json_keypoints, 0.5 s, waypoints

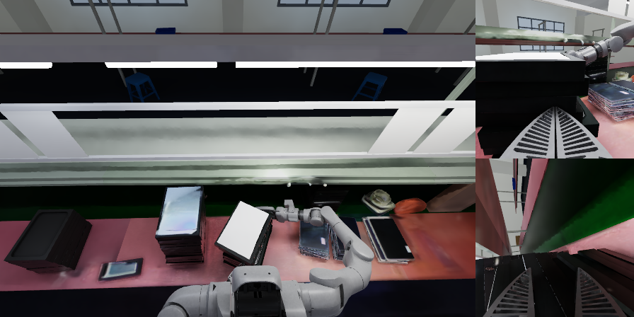R 505 -100 226, 26 89 -37, -17 -34 -93, 68. L 206 13 234, 87 -46 -18, -47 -88 0, 0. Camera -83 55 1399, 66 -2 -75, -2 -100 1
{"right": {"points": [473.7, -206.7, 270.7, 512.6, -85.1, 266.9, 498.1, -114.6, 185.7]}, "left": {"points": [101.5, 68.6, 256.2, 201.1, 4.6, 234.1, 210.4, 22.3, 234.1]}}

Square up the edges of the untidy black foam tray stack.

{"right": {"points": [471.2, -205.3, 270.4, 509.3, -83.3, 267.1, 494.5, -113.0, 185.0]}, "left": {"points": [110.5, 129.3, 289.7, 212.3, 65.0, 285.4, 221.5, 82.7, 285.5]}}
